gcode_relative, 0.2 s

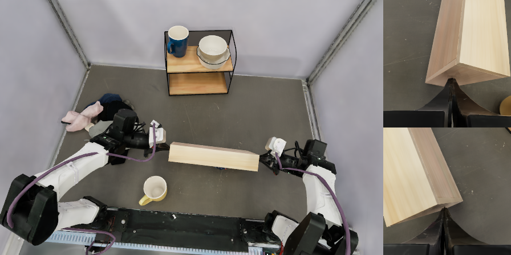R 238 -250 140, 43 81 -39, 90 -41 13, 0. L 246 78 154, 11 -92 -38, -99 -9 -8, 0. Camera -83 -14 921, 48 1 -88, 7 -100 2

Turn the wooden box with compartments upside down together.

T1 G91 G1 X-1.2 Y-0.2 Z-4.8 A0.0 B-7.1 C0.0 S0.0
T2 G91 G1 X-2.2 Y0.0 Z-3.3 A-0.6 B-6.6 C0.1 S0.0
